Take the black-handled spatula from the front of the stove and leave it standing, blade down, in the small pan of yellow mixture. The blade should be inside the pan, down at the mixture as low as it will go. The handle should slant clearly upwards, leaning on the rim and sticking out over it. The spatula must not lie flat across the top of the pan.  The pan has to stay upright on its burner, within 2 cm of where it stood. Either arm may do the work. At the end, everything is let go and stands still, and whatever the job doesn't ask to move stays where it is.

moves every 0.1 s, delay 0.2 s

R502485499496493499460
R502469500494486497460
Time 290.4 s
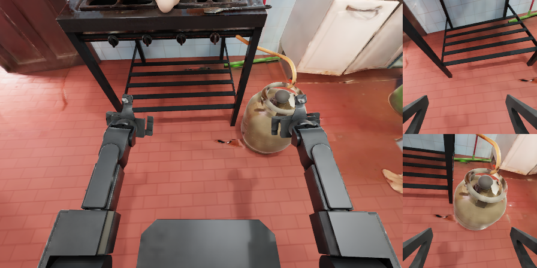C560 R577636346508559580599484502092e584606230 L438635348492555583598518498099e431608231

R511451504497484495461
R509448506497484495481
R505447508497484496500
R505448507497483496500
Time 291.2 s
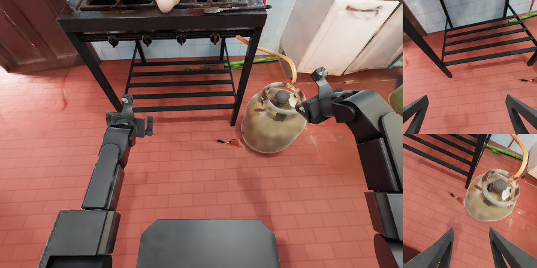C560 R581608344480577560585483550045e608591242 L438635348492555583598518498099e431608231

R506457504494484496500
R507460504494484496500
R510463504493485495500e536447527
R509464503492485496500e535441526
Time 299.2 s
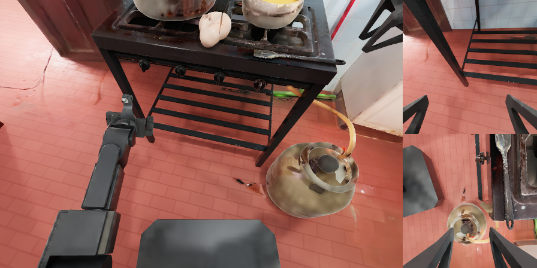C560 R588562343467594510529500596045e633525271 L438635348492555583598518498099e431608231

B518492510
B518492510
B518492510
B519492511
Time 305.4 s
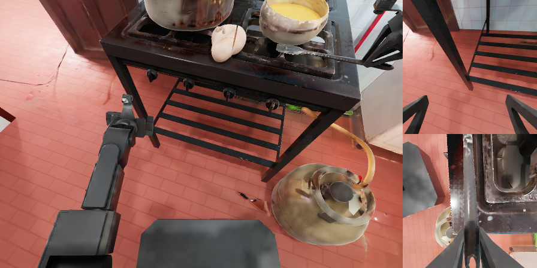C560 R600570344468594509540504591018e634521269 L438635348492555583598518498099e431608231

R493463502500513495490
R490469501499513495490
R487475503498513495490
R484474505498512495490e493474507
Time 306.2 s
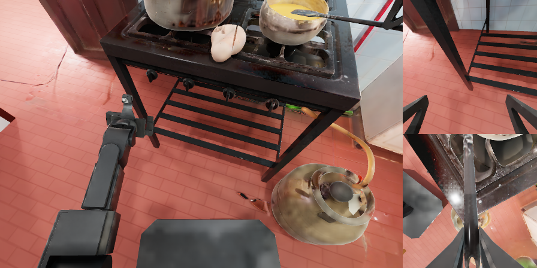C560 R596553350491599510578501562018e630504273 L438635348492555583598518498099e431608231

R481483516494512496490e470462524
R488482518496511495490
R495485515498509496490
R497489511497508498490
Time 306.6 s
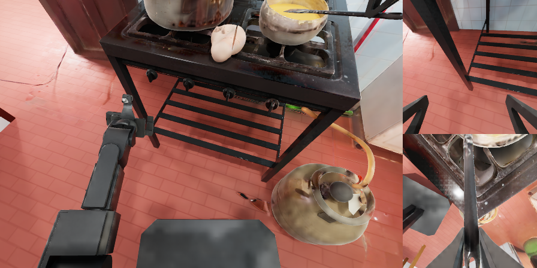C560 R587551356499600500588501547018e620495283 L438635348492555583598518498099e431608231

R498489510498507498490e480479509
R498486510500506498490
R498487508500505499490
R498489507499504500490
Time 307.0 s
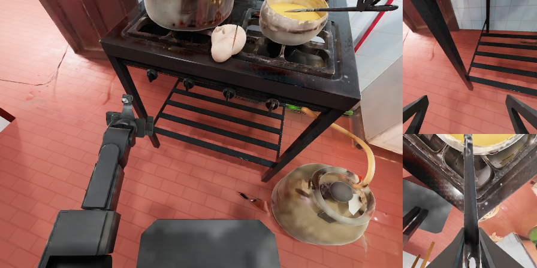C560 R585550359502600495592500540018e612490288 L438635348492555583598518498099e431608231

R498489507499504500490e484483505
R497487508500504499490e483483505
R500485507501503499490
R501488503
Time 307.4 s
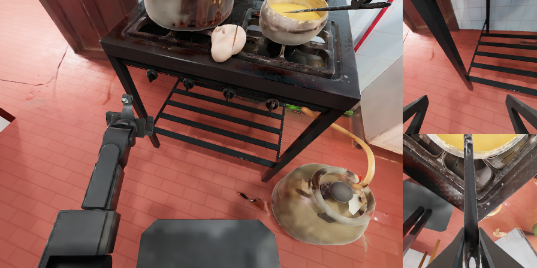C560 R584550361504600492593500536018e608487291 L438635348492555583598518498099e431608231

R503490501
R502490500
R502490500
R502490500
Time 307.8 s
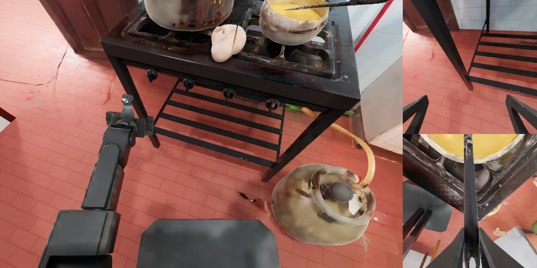C560 R584550362503600492594500535018e606486291 L438635348492555583598518498099e431608231

R502491500
R501495500
hold
hold
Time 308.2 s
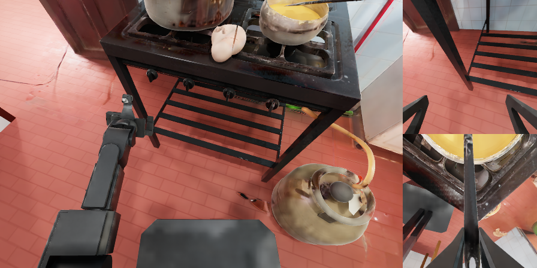C560 R584548362503600493594500535018e606485291 L438635348492555583598518498099e431608231

hold
R498510510
R497519519499500499490
R496520519
R493527514497500499490
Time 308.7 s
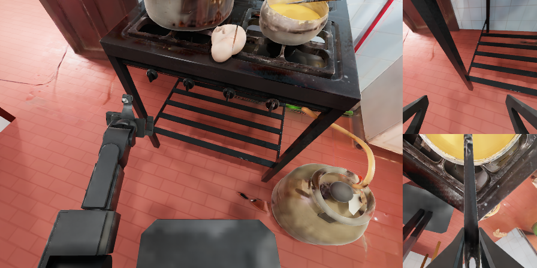C560 R584548366503600494594499534018e603486294 L438635348492555583598518498099e431608231

R496523512
R498520512498501500490
R497518509
R496515507
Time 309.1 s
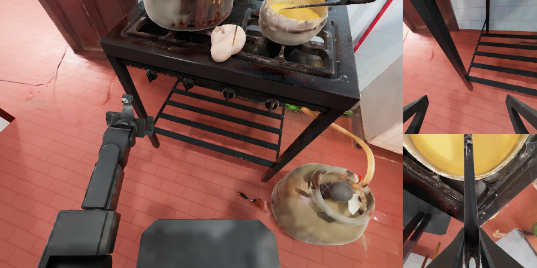C560 R584554371504600492594499534018e599490298 L438635348492555583598518498099e431608231

R497514505
R497513504
R496514504
R495515504
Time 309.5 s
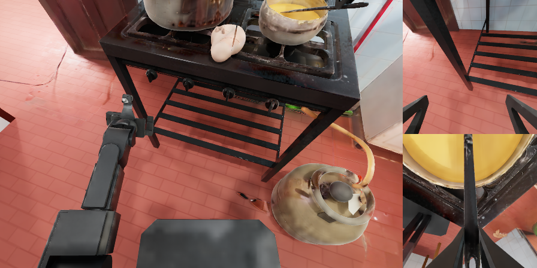C560 R584557373504600492594499533018e596493300 L438635348492555583598518498099e431608231

R495515504
R495513503
R496510502
R496508501
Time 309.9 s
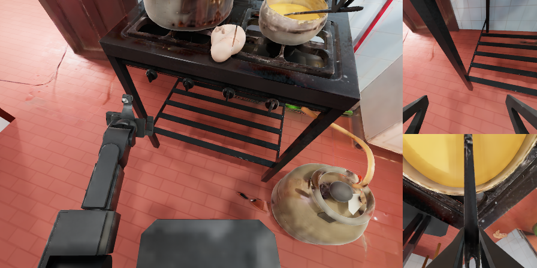C560 R584560374504600491594499533018e595494302 L438635348492555583598518498099e431608231

R496508500
R495508499
R495508499
R495506499
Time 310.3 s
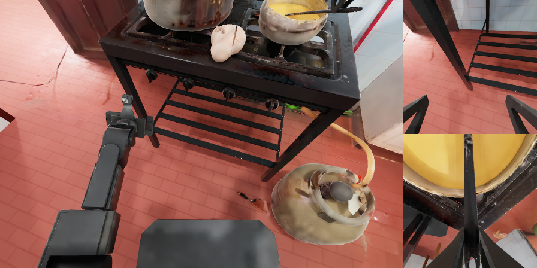C560 R584560375504600491594499533018e594495302 L438635348492555583598518498099e431608231

R496503500
R498501500
hold
hold
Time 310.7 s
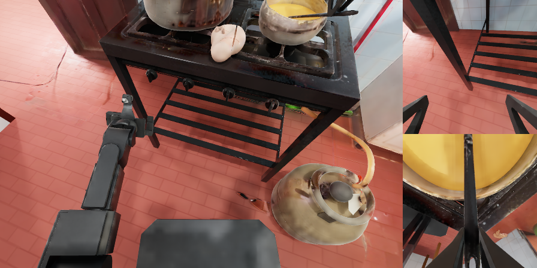C560 R583562374504600491594499534018e594496303 L438635348492555583598518498099e431608231

hold
R500501500499500500529
R500500500499500500529
R500500501500500500524
R501500500500500500506
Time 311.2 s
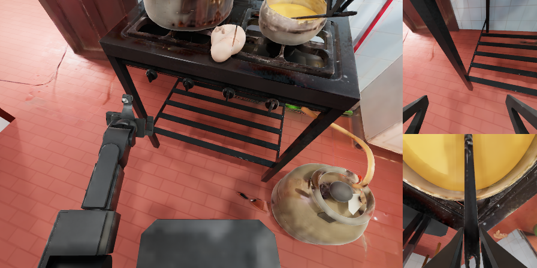C560 R582562375504599491594500534042e593496303 L438635348492555583598518498099e431608231

hold
hold
hold
R502481499
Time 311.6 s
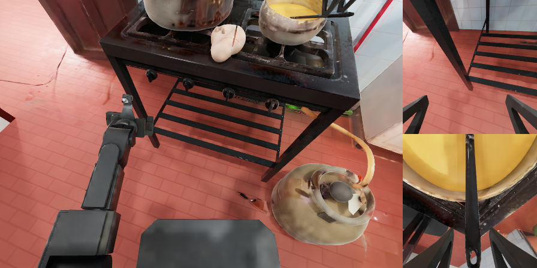C560 R583562374504599490594500534045e593493302 L438635348492555583598518498099e431608231

R502462497
R505449489
R514438481503501496500
R505463482
R507492489
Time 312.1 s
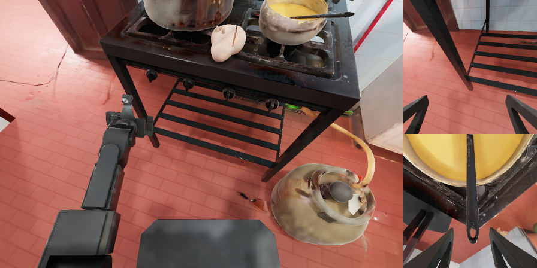C560 R582546371502600491594502534045e592487300 L438635348492555583598518498099e431608231

R502508494
R501508495
R501505496
R502504496
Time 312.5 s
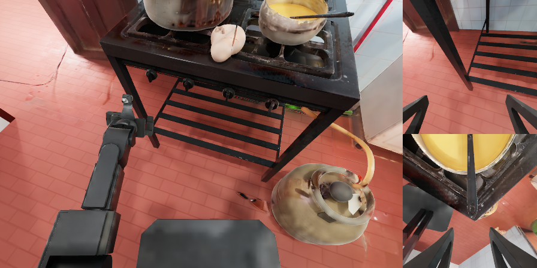C560 R584542369503600492594500534045e593480296 L438635348492555583598518498099e431608231

R502503497
R501501499
hold
hold
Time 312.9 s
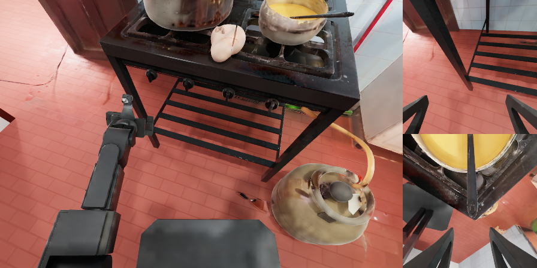C560 R584543369504599491594500534045e594480296 L438635348492555583598518498099e431608231

hold
hold
hold
hold
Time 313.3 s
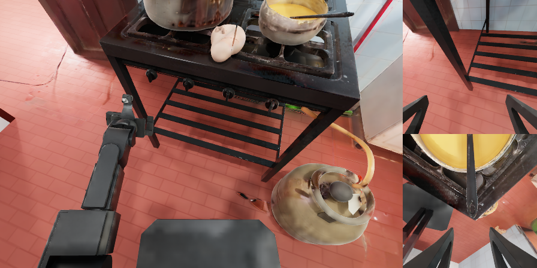C560 R584543368504599491594500534045e594480296 L438635348492555583598518498099e431608231

hold
hold
hold
hold
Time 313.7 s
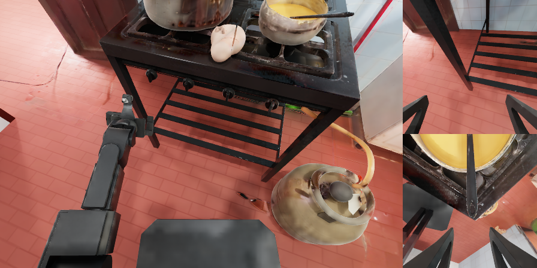C560 R584543368504599491594500534045e594480296 L438635348492555583598518498099e431608231

hold
hold
hold
hold
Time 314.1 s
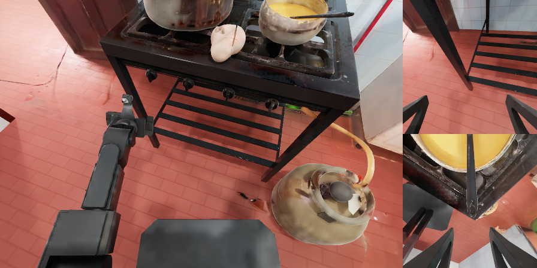C560 R584543368504599491594500534045e594480296 L438635348492555583598518498099e431608231

done
